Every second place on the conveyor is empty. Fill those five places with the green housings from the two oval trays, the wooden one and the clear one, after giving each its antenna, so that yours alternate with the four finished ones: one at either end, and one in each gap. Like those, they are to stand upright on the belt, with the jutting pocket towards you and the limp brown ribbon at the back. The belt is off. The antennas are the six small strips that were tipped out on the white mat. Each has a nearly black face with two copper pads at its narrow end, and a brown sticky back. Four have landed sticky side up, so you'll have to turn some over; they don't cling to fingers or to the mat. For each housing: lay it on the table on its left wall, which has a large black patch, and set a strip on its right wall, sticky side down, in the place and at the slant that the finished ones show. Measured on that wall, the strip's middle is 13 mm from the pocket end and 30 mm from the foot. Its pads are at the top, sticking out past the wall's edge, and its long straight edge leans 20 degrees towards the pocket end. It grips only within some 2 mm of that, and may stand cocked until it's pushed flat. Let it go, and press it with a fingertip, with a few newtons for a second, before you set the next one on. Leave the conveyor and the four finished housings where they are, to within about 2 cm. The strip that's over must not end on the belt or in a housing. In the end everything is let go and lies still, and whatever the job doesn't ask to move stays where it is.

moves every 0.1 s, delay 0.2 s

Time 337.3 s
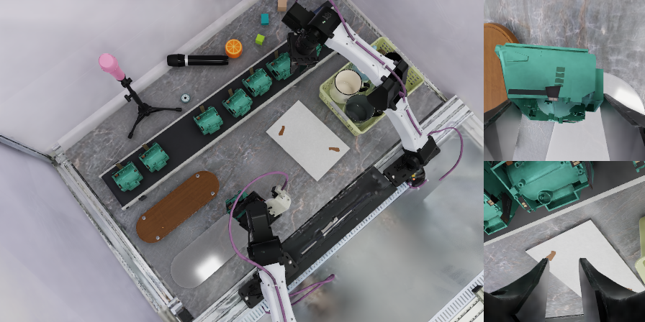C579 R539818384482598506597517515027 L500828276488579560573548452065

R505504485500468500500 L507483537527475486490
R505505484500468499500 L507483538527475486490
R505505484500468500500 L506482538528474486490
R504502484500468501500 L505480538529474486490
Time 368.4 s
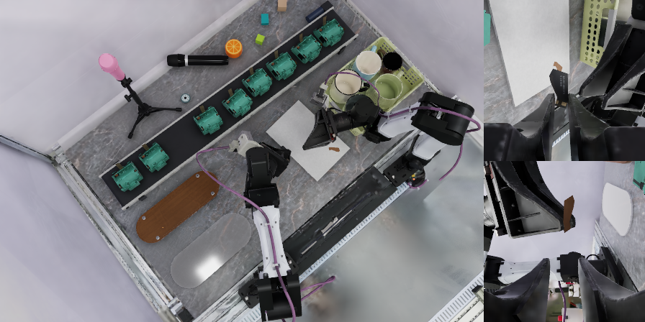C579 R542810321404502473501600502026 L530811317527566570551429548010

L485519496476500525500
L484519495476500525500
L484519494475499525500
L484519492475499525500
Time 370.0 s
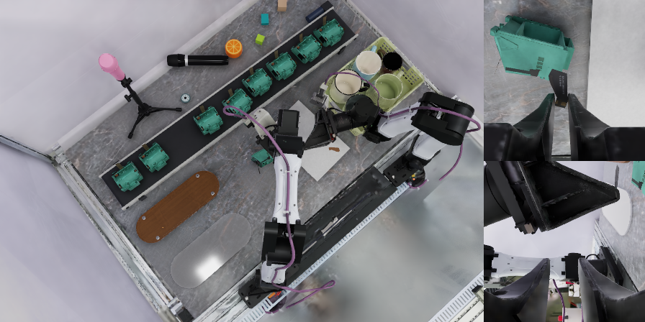C579 R542810321404502472502600502026 L523824320479594528572496569010

L496508492495500503500
L496508492495500503500
L497508492495500503500
L498507493495500502500
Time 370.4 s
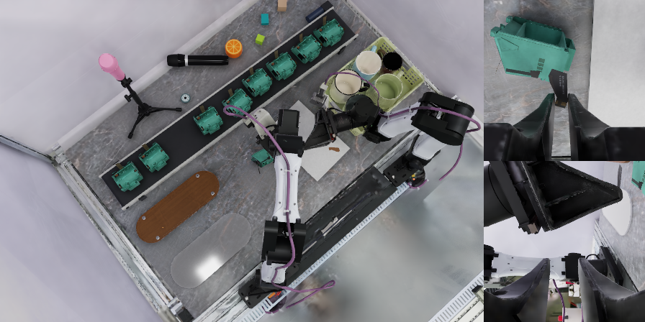C579 R542810321404502472502600502026 L523824320478594527572497569010

L499504494496500501500
L499501496
L500498498
L500498501
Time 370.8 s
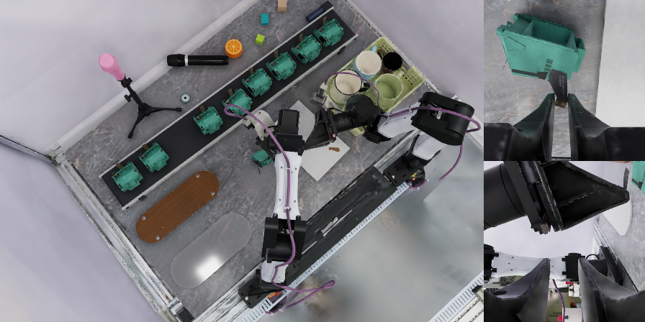C579 R542810321404502472502600502026 L522827318476594523572501570010

L500497502
L500497502
L500497502
L500497502
L500497502
L500498502
L500498502
L500498502
L500501502501499500500
L500504501500498500500
L500507501500497500500
L500507501500497500500
L500507501500497500500
L500507501
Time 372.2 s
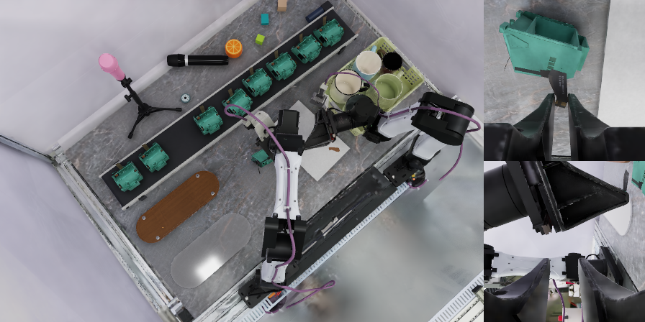C579 R542810321404502472502600502026 L522827318476595522572502570010

L500507501
L500507501
L500507501
L500506500
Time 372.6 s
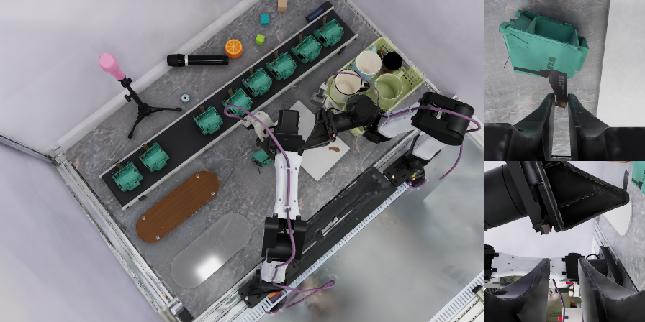C579 R542810321404502472502600502026 L522827318476595522571502571010

L500505500
L500502499
hold
hold
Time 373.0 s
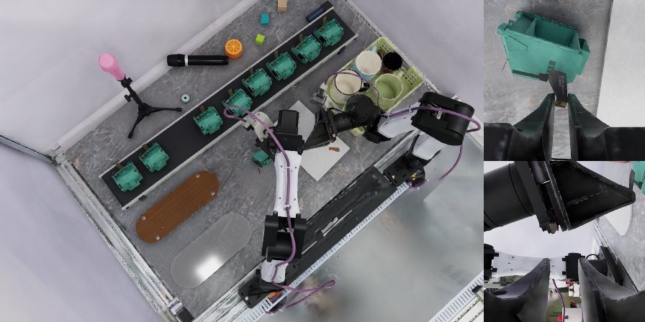C579 R542810321404502472502600502026 L522829318475595521570502572010

hold
L501502499
L501504499
L501506499
L501506500
L501505501
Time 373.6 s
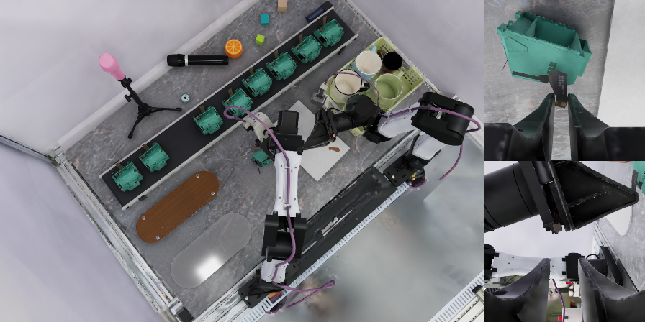C579 R542810321404502472502600502026 L522830318475595521570503572010

L501505502
L501505502
L501506502
L501506500
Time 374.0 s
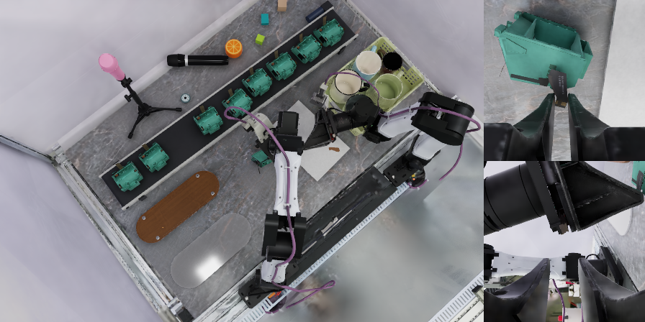C579 R542810321404502472502600502026 L522831318475594521570502572010

L501505499
L501505499
L501505499
L501505499
L500505499
L500504499
L500504499
L500504499
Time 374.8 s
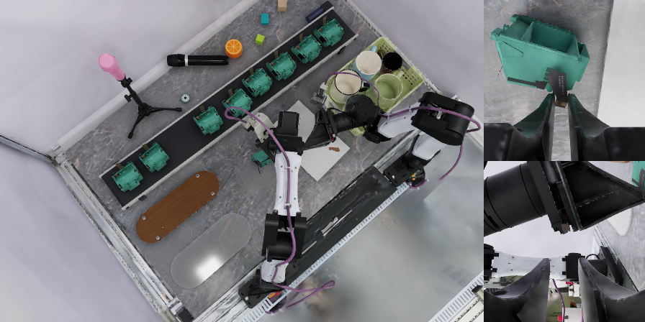C579 R542810321404502472502600502026 L523831318475594522570502572010

L500504499
L500503499
L500503499
L500503499
L500503499
L500503499
L500503499
L500503499
L500506497498501500500
L500508496496501499500
L501510495495501499500
L501511494494501499500
L501508494495501499500
L500508494495501499500
L500508494495501499500
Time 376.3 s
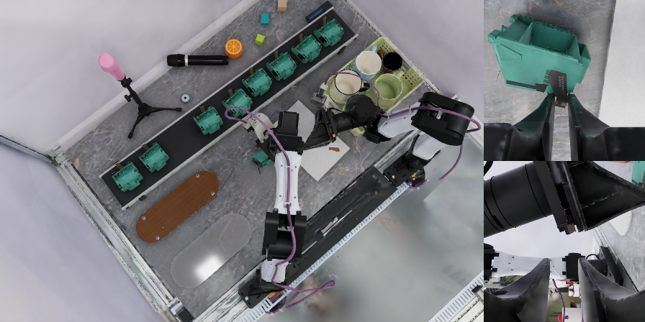C579 R542810321404502472502600502026 L523832318475594521570502571010

L500508495495501499500
L501508494495501499500
L501508495495501499500
L501508494495501499500
L500508494495501499500
L500508495495501499500
L500508494495501499500
L501505496497501499500
L501503497498501499500
L500501498499500500500
L500499500500500500500
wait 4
L500499500500500500514
L500499500500500500514
L500499500500500500512
hold
hold
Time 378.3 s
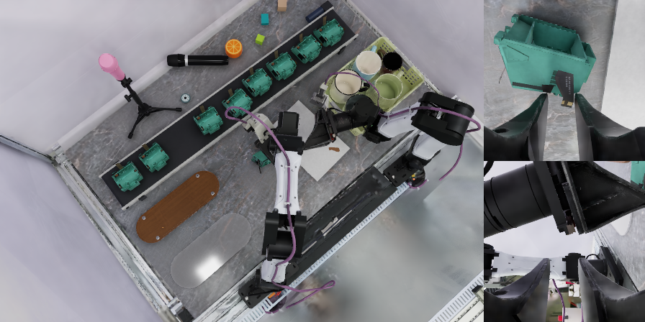C579 R542810321404502472502600502026 L523832318475595521570503571022

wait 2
L500492502503500499500
L500485503505500499500
L500479504507500499500
L500472504509500499500
L500467504511500498500
L500462505512500498500
L500464509508500499500
